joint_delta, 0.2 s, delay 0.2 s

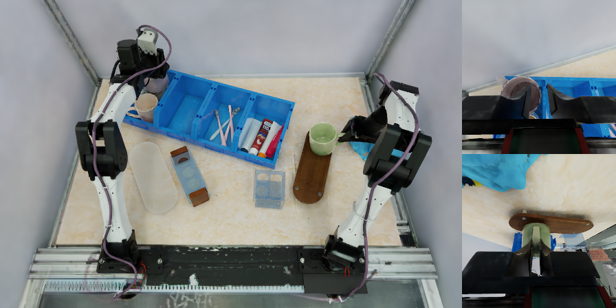R joints -23 120 102 -76 -15 75, 379 -382 102, 2 27 -96, -99 15 2, 13. L joints -1 128 111 -4 16 4, 647 244 191, 89 -30 -35, -31 -95 3, 36. Camera -159 -26 964, 49 2 -87, 0 -100 -3

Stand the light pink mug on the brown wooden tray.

R495507488530473501487 L499521473547488501501
